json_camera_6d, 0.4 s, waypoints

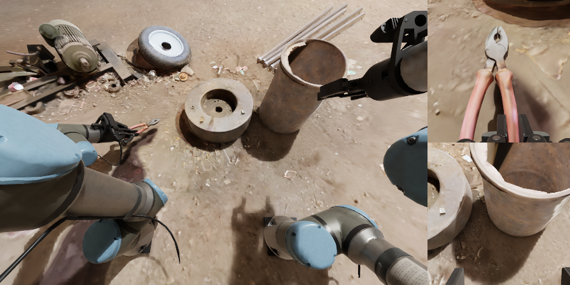R 333 -125 419, 0 -5 100, 100 -1 0, 87. L -395 -47 770, 48 -7 87, 56 79 -25, 14. Camera 747, -2 -43 -90
{"right": {"position": [0.333, -0.125, 0.419], "rotation": [-0.014, -0.999, -0.047, 1.000, -0.014, -0.004], "gripper": 0.087}, "left": {"position": [-0.395, -0.047, 0.770], "rotation": [0.671, -0.612, -0.418, 0.564, 0.788, -0.248], "gripper": 0.014}}

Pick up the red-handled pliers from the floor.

{"right": {"position": [0.333, -0.125, 0.419], "rotation": [-0.014, -0.999, -0.047, 1.000, -0.014, -0.004], "gripper": 0.087}, "left": {"position": [-0.382, -0.092, 0.762], "rotation": [0.815, -0.212, -0.539, 0.178, 0.977, -0.116], "gripper": 0.000}}
